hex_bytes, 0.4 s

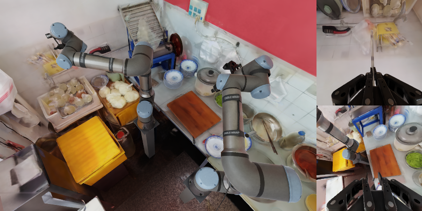R 348 751 642, -43 88 21, 86 34 38, 36. L -689 612 1019, -55 49 68, -79 -4 -61, 7. Camera 1207, 0 82 57, 100 0 0

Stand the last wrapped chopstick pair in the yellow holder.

80080080080080080098F7B9934AC47F57CD7F8FFA
